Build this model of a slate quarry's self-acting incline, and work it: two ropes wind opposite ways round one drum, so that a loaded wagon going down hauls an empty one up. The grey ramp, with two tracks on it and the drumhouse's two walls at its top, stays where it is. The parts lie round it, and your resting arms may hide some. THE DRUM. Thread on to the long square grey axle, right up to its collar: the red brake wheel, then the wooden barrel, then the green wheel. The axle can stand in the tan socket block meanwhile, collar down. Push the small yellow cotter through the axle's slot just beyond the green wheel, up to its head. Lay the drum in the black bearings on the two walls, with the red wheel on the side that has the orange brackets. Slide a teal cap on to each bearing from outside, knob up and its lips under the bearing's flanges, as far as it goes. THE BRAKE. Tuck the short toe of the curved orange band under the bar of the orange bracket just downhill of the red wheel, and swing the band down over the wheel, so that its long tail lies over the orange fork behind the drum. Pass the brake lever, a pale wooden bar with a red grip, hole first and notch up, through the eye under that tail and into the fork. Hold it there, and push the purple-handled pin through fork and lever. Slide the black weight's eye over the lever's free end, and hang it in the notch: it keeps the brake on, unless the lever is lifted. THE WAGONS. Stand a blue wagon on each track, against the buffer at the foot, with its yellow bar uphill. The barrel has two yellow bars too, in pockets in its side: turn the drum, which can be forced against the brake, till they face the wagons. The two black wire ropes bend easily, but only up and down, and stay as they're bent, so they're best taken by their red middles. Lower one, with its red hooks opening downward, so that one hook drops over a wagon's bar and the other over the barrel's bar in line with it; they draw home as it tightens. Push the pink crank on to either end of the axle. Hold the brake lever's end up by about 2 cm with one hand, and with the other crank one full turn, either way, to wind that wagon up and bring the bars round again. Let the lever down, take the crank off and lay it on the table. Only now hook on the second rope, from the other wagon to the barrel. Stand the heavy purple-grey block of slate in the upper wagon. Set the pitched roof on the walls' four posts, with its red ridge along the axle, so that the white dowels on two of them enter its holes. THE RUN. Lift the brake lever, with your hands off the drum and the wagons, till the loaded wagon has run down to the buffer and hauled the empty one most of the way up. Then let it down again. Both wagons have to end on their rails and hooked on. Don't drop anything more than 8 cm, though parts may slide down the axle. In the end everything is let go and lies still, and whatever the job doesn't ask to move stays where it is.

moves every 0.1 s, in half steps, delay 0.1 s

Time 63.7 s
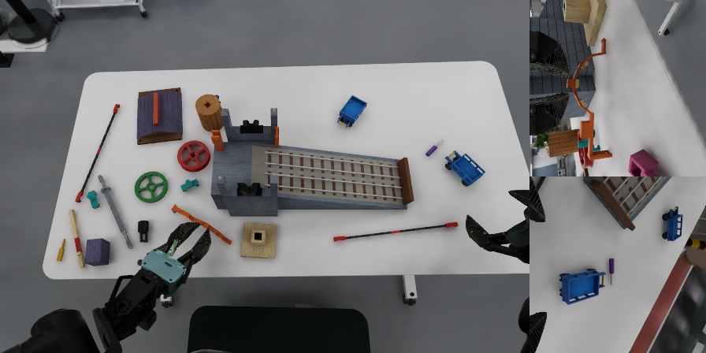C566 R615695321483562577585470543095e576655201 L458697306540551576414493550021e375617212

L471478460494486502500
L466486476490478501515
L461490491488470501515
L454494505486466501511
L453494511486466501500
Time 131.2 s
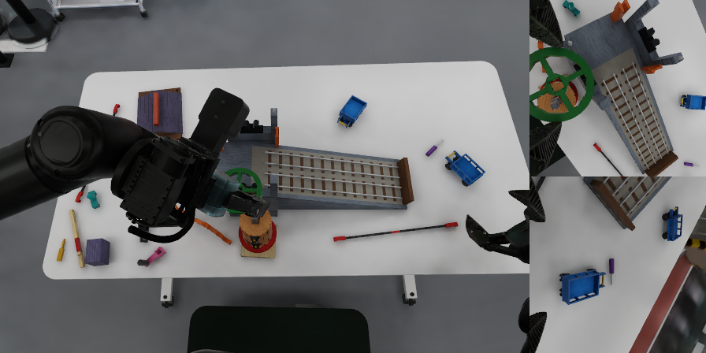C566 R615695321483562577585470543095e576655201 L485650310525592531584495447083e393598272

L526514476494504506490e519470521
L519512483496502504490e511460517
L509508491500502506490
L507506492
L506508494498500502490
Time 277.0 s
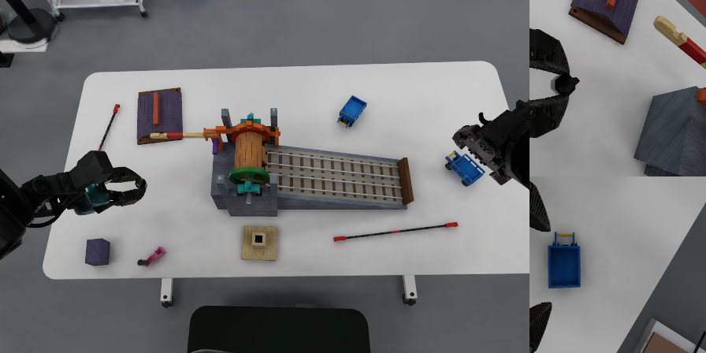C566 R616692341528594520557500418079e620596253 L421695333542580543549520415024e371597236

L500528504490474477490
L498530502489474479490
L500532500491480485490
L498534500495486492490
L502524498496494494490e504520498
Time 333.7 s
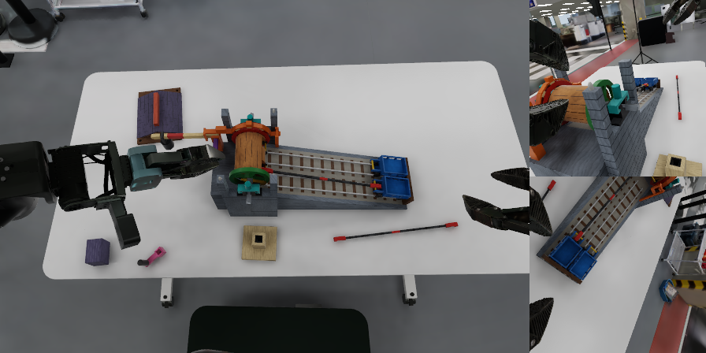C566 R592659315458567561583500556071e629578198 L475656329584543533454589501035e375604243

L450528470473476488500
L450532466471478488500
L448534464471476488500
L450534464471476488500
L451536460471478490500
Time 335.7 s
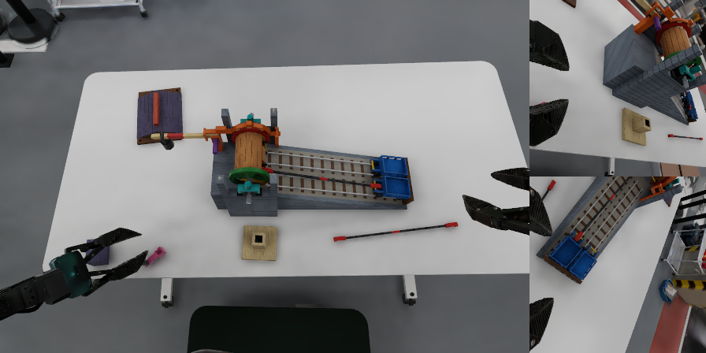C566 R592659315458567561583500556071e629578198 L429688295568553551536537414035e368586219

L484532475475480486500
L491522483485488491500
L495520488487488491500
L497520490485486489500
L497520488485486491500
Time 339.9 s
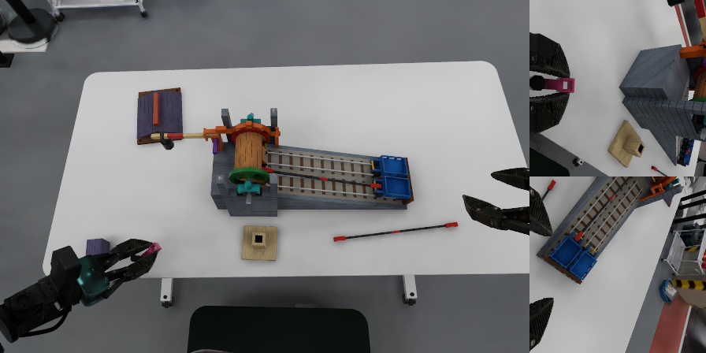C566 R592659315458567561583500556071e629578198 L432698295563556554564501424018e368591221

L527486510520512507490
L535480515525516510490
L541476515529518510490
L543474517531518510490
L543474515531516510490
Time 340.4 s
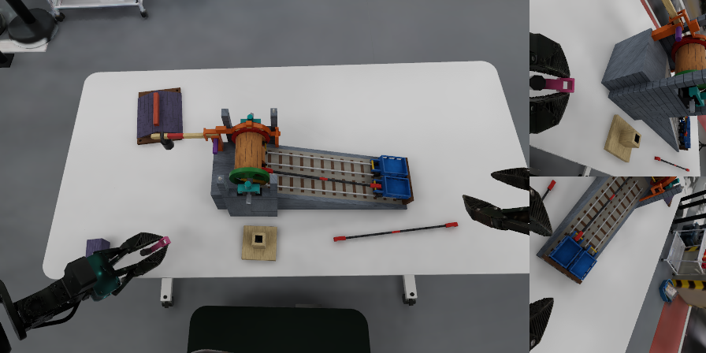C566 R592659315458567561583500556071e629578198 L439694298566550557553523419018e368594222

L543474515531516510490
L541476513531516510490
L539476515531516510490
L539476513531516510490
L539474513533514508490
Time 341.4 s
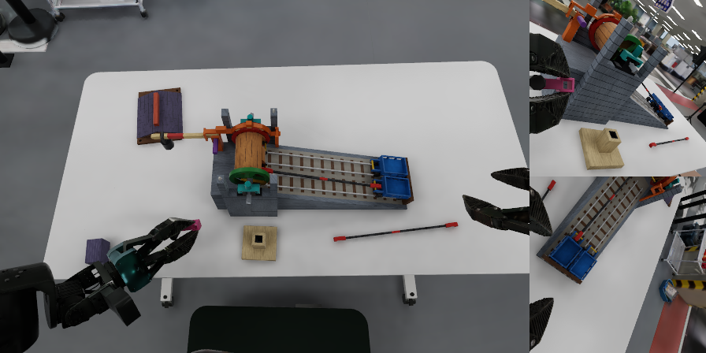C566 R592659315458567561583500556071e629578198 L458682304574529561522576438018e369600226

L538470507533510512490
L536472505533510514490
L536472505531508514490
L536472505531506516490
L536472501531504518490
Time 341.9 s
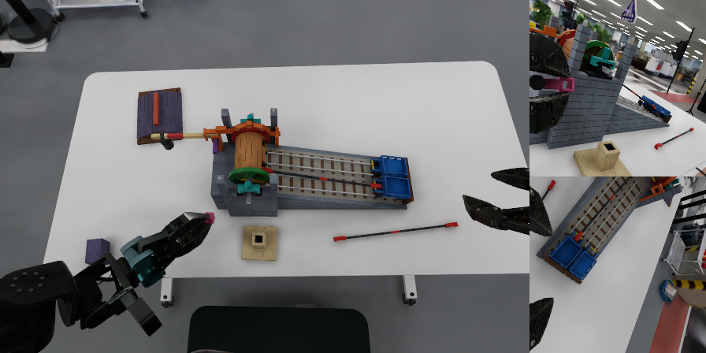C566 R592659315458567561583500556071e629578198 L467675306575521563505593463018e370601227

L536474497529504520490
L536480495527502522490
L532484496525500520490
L531490492519500515490
L525494494513500513490
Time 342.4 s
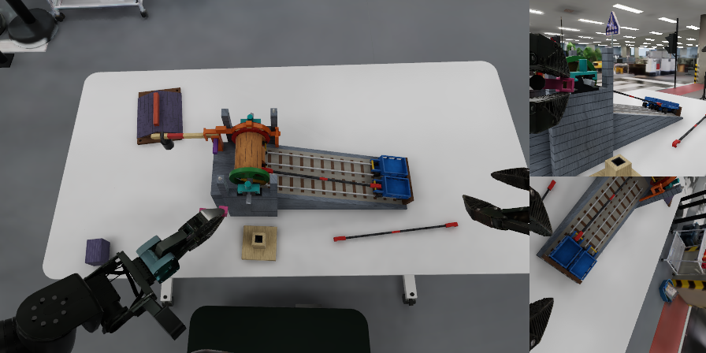C566 R592659315458567561583500556071e629578198 L474670307572518567486598488018e371604227

L520496495509500511490
L518498497509500511490
L518500497509498511490e507524492
L514500495506498506490e505518492
L512500497504500504490
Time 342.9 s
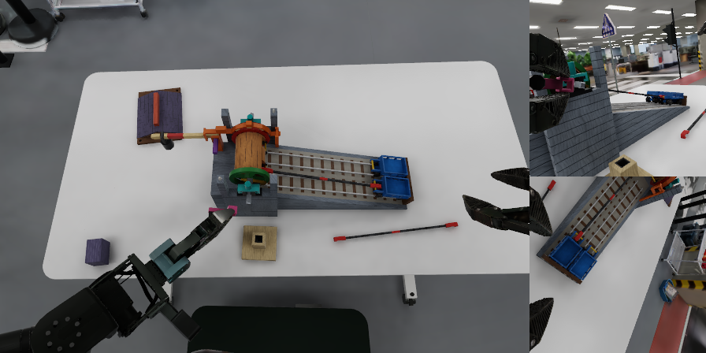C566 R592659315458567561583500556071e629578198 L478669307569520569475597497018e372608227

L512500501506500506490
L508498499
L504500496
hold
hold
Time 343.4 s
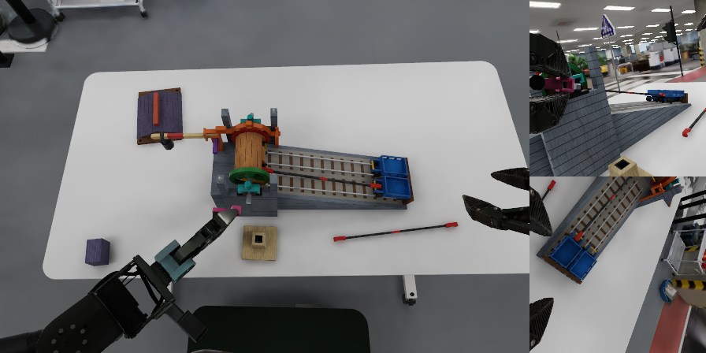C566 R592659315458567561583500556071e629578198 L480669307568520570472596500018e373611227

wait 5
L514504501500500504490
L526508504502500506490
L532504504502500504490
L526506504502500504490
L514502503
L503502510
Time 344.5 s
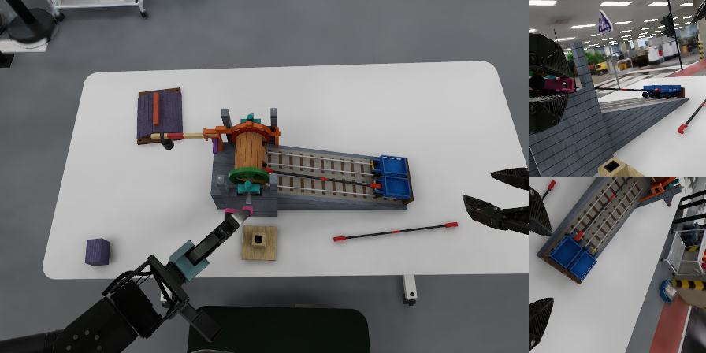C566 R592659315458567561583500556071e629578198 L486671307568522570468595501018e375616229

L499502516
L499500514499500516490
L499498510500500528490
L504486506503500516490
L500490504
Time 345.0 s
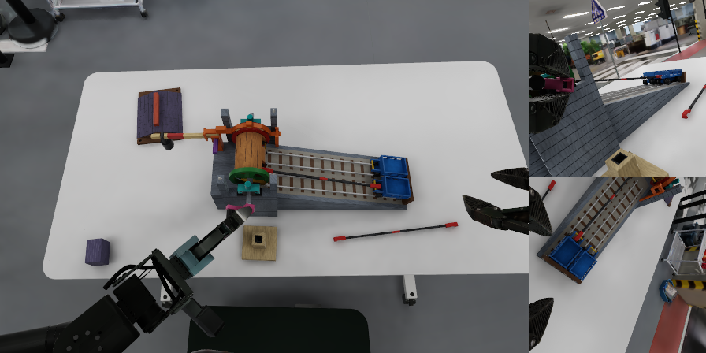C566 R592659315458567561583500556071e629578198 L486672309564531570457590500018e375616230

L500496504501500486490
L500498504500500472490
L498502506500500470490
L498502506500500470490
L498502506499500482490
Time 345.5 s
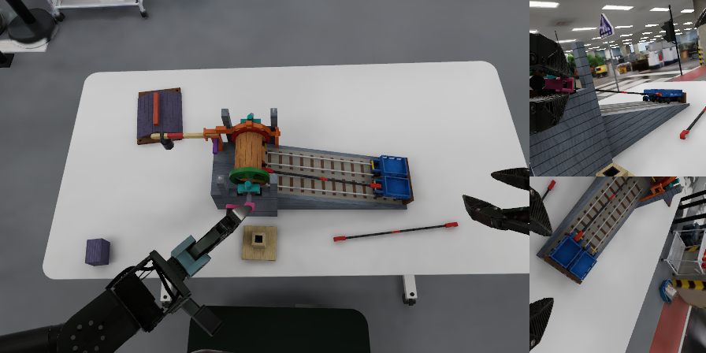C566 R592659315458567561583500556071e629578198 L487671309569518570474597501018e376617230

L498500506
L500498506501500514490
L500498506502500528490
L500498506500498532490
L500496506500498530490
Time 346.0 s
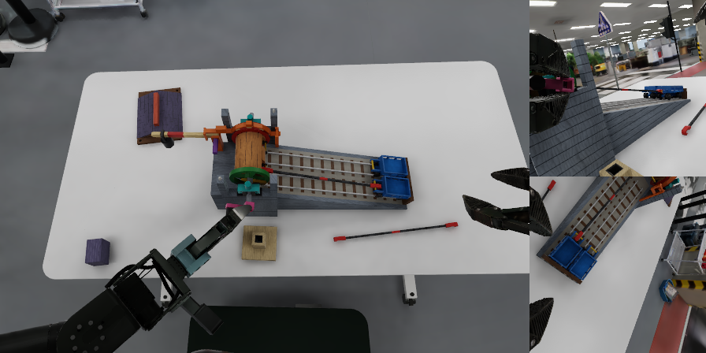C566 R592659315458567561583500556071e629578198 L486671310567524570466594501018e376616230

L500496506501500516490
L500498506
L499498508501500488490
L499498508500500474490
L500500506500500468490
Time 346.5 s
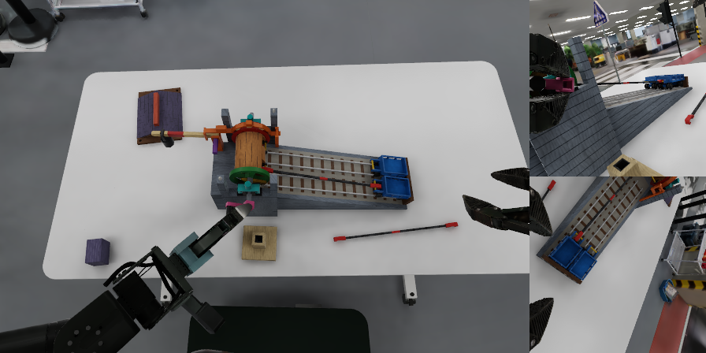C566 R592659315458567561583500556071e629578198 L486671310566526570463593501018e376616231

L500500504500500468490
L500500506499500482490
L500500506
L500498506501500514490
L499498508500500528490
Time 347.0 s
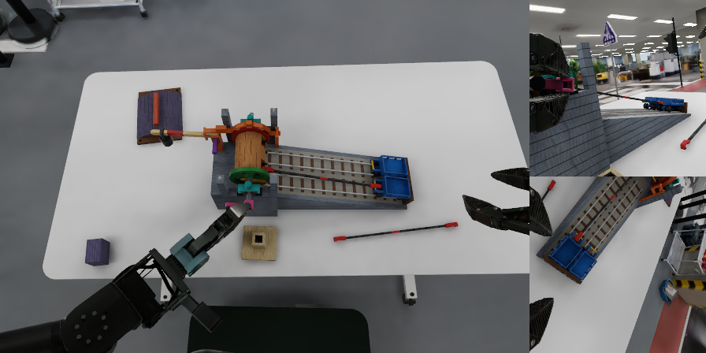C566 R592659315458567561583500556071e629578198 L486671311570516570477597501018e376618231

L500498506499500518490
Le500502494
Le501504492
hold
hold
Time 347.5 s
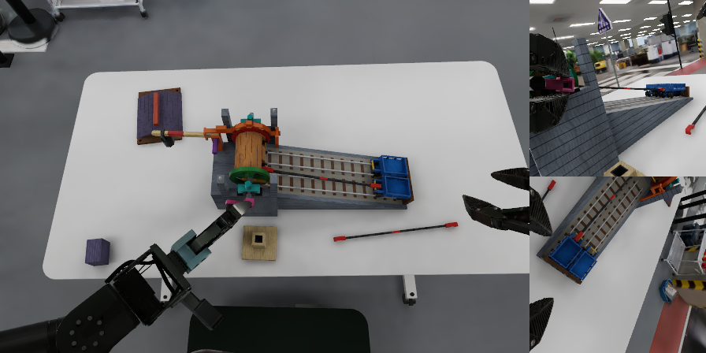C566 R592659315458567561583500556071e629578198 L486671312568523570467595500018e376617230

hold
L500500502502500504490
L500500502501500510490
L500498504499498508490
L500498504
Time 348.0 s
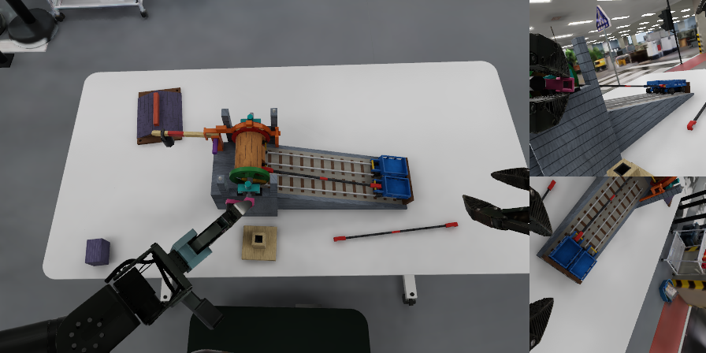C566 R592659315458567561583500556071e629578198 L486671312567525570464593501018e376617230

L500498504500500494490
L500498504501500490490
L500500504501500488490
L500500506501500488490
L500500506
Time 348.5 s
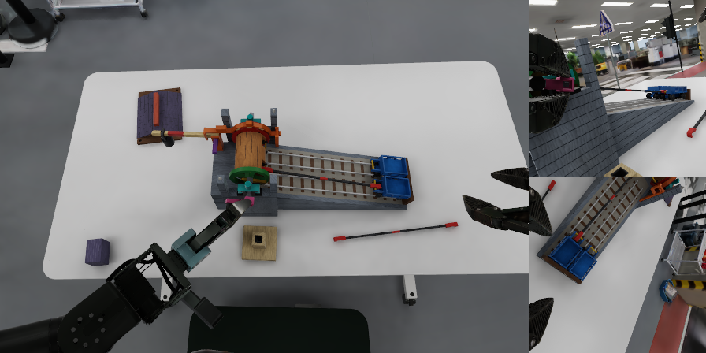C566 R592659315458567561583500556071e629578198 L486671313568521570470595500018e376617230

L500498506
L500498506500500506490
L500500506501500510490
L500498504501500508490
hold
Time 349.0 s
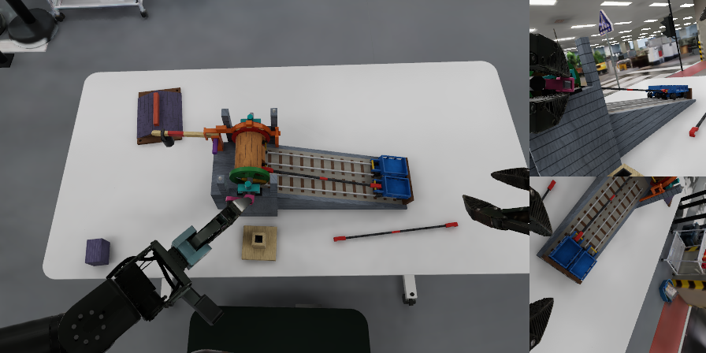C566 R592659315458567561583500556071e629578198 L486671314568522570468595501018e376617231

hold
hold
hold
R476500496498500506500 L500500500500500500514
R454500493493502514500 L500500500500500500513
R434502491491502517463 L489496489500500500511
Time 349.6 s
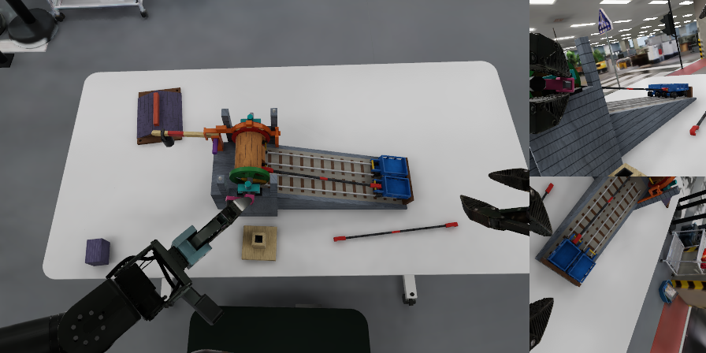C566 R589659315457567561583504556071e629578199 L486671314567523570467594501022e376617231

R426500491491500517463 L480492476500500500505
R425502489491500517470 L474496472
R428502491491502517488 L472498468
R427502489489500517500 L468496466
R425500489489500517500 L468496464
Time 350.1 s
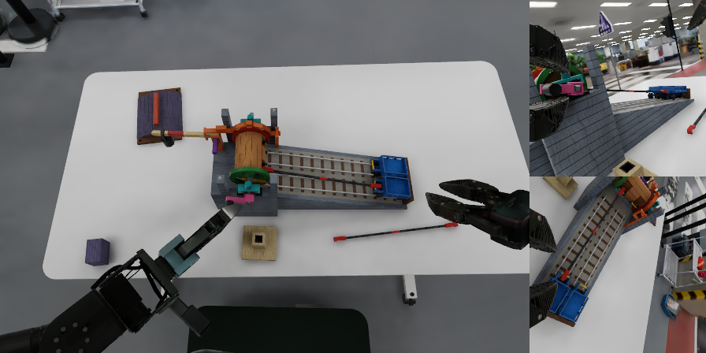C566 R571659312447564556582522553035e630580203 L481668308568522570468595502030e373611227

R450500492493500512500 L480500476
R450500492493500512500 L487502483
R438500492491502513500 L487500485
R423500488489502517500 L483500483
R451500490493500512500 L489502487
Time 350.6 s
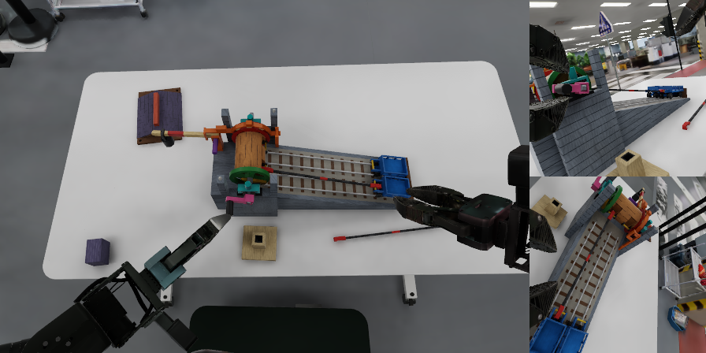C566 R556659310440561552580536549035e631582208 L476667303568522570467595502030e371605224

R451502490491500511500 L490504501494496502500
R437500489487502515500 L487502515490494501500
R421500484487500517500 L484498523490494501500
R451502490493500510500 L489496515494496502500
R451502490491502509500 L484494521490494503500
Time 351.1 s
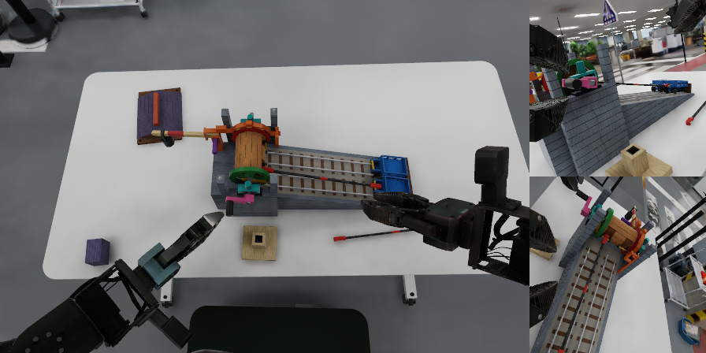C566 R541659308434558547575550544035e631585215 L473667305565527571466594494030e370601224

R437502489487504513500 L476496532482492505500
R423502485485502517500 L473488542484490505500
R451502488491500511500 L482490531492492503500
R451502488491500509500 L484492529488494503500
R437502489487504513500 L476496534480490505500
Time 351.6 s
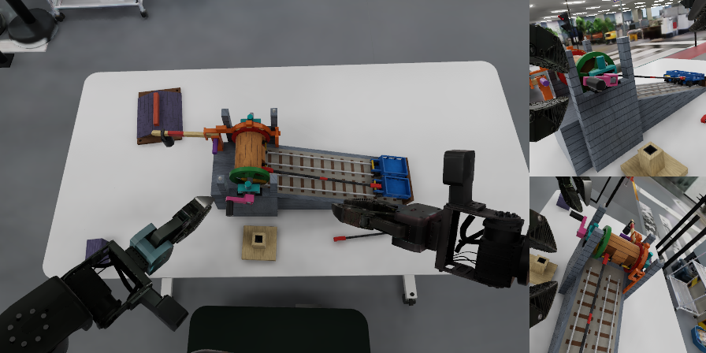C566 R528659306429555544570561536035e630589223 L468667312559540571464591479030e369597225

R423502485483502517500 L473484546484488505500
R451504488489500509500 L486488529490494501500
R452504493489502509500 L486488527488494501500
R436504493485504513500 L476496534482490505500
R423506487483502515500e481550543 L473486544482490505500
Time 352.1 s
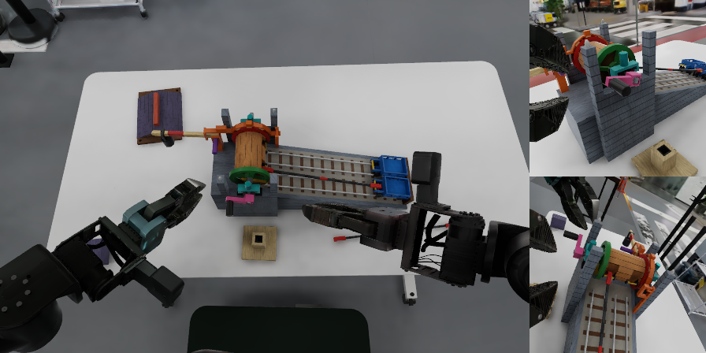C566 R513659305425552540564572526035e628594232 L463666319551553567463585461030e369594226

R453506491489502509500e486540521 L484488531488494501500
R454506497487506509500 L484486531488494499500
R440510502483508511500 L480494533480492501500
R424508497483504515500 L475486544480490501500
R428516501481506513500 L473484548474488500500
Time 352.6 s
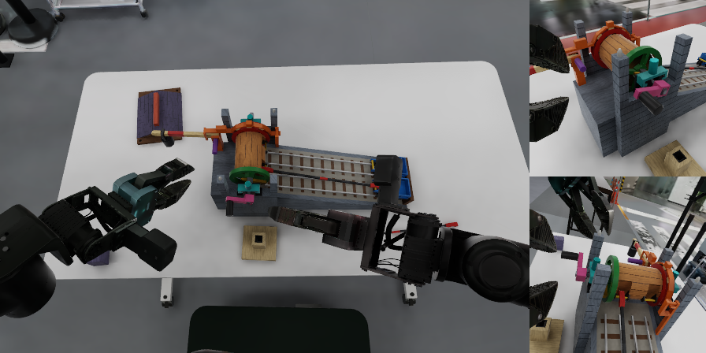C566 R497660304421549537557581514035e623604242 L457665326545566560465575445030e369595230

R430520503481508513500 L468482554470486498500
R446518504485506509500 L468478558470488496500
R464518503488506505500 L468480554468488494500
R482510505494504504500e486524505 L470480552467486492500
R492504497e494514498 L472482550467486492500
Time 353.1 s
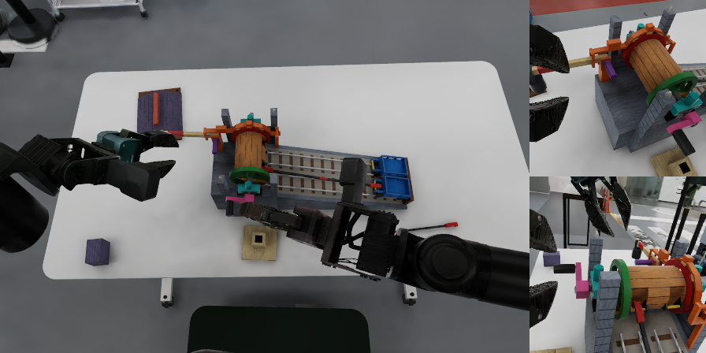C566 R484664305419547536550587500035e615613250 L448663337541581542473554420030e373599239

L475484546469488490500
L479486543469488488500e532532552
L488490529482492493500e522524534
L494492526483492491500
L487500519473492490500
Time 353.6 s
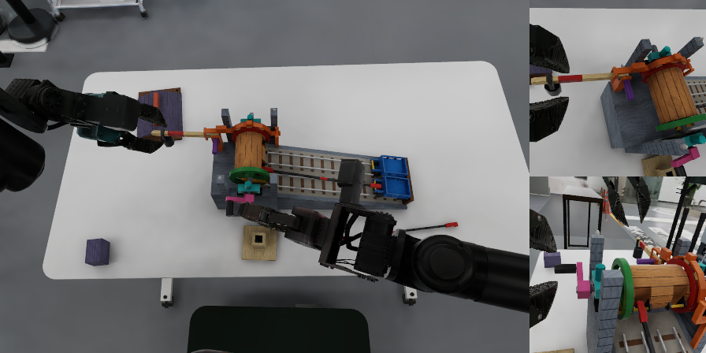C566 R484664305419547536550587499035e615615250 L443660346543586526484536408030e379605250

L490496523481492491500
L497500520482492493500
L499506514478492492500
L501504514479494490500
L501506510481494491500
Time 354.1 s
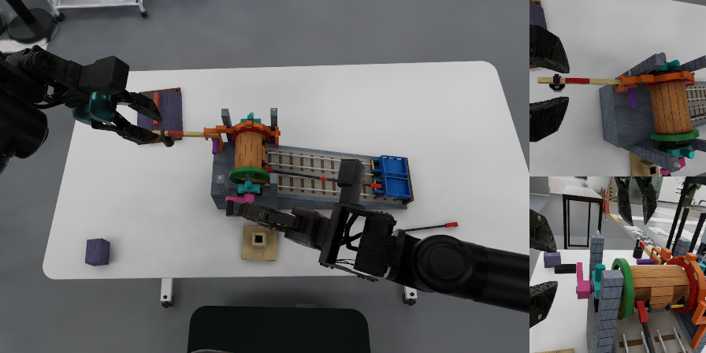C566 R484664305419547536550587499035e615615250 L440661350548587509493515401030e386607260

L503510510480494493500
L504508506486496495500
L508506505490496495500
L506508502488496495500
L506506500492498497500
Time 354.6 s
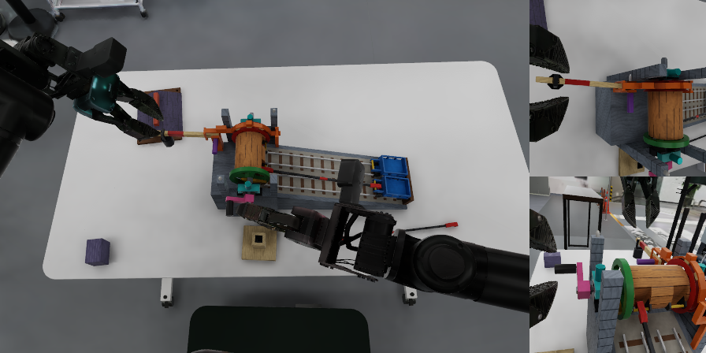C566 R484664305419547536550587499035e615615250 L440663351552585500497502400030e391608266

hold
hold
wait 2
R488510505 L508510503500506498500
R475520510 L514518507500510498500
R481514507 L508516505
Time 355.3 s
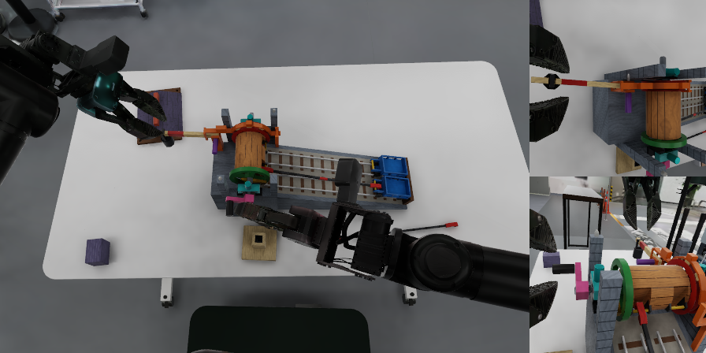C566 R482665306419547536550587499035e614616251 L442665352554584497495500400030e393609268

R484514505 L508514505500504500500
R483516509 L508516505
R486512505 L508514503
R490510505 L506514500
R490510505 L506516498
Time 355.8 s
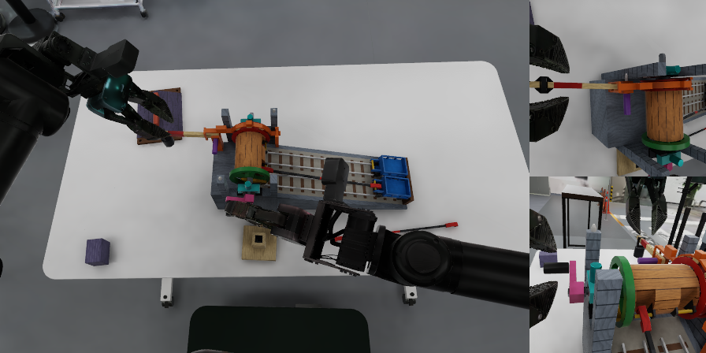C566 R478668307419547535550587499035e610619254 L444668353554584496492500400030e396610270

R490510503 L506518496
R494508502 L506512498
R498506502500500498465 L506512498
R500504500500500498465 L506514500
R500500500500500500475 L506516498e500496502
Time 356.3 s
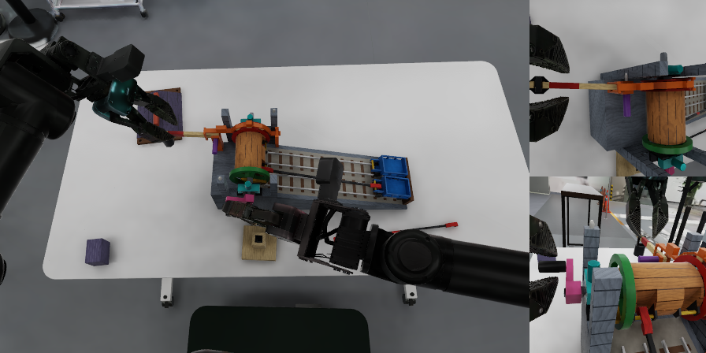C566 R476670308419547535550587499019e608621255 L446670353554584496492500400030e396611270

R500500500500500500487 L504512498e498494502
R500500500500500500487 L498504500500500500470
R500500500500500500487 L498500502502500500470
L496500500500500500480
L496500500500500500493
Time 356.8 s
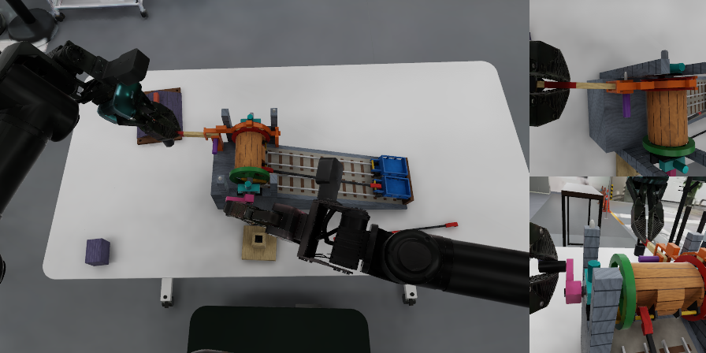C566 R476670308419547535550586499013e608621255 L447672352554584496492500400007e396611270

L498500500500500500494
L498500500500500500493
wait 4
L498498500500500504493
L498496500500500506493
L498494500501500508493
L500494500501500508493
L500492502501500508493
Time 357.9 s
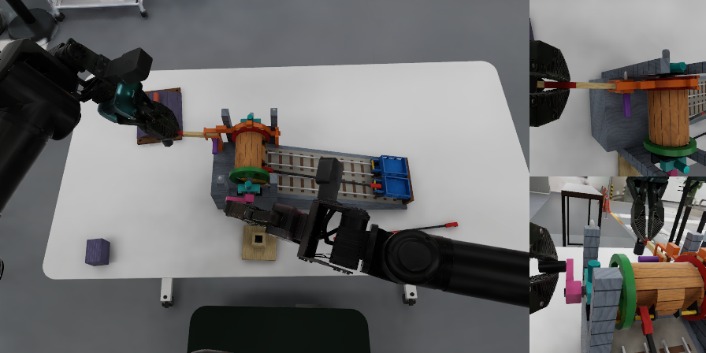C566 R476670308419547535550586499013e608621255 L447671352551586496492500400008e396610271

L500492502501500510493
L500492502501500510493
L500492502501500508493
L500492502501500508493
L500492502501500508493
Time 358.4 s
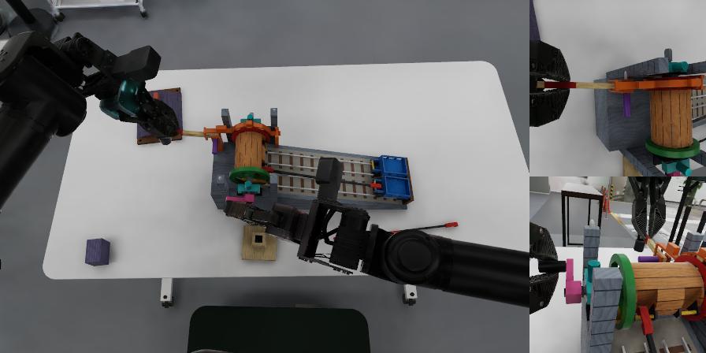C566 R476670308419547535550586499013e608620255 L447670352545589496492500400008e396608271

L500492502501500508493
L500492502501500508493
R504490500 L500494502502500506493
R510480501
R516476501
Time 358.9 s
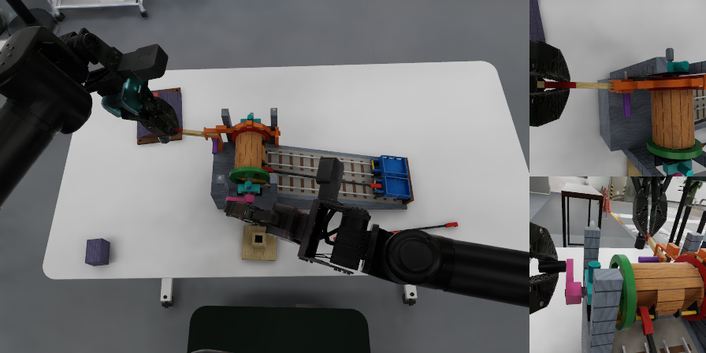C566 R476669308419547535550587499013e608620255 L447669352540592497492500400007e396607272

R518478501
R522482502
R524486502
R526490502 Le496488502
R528492502 Le496488502
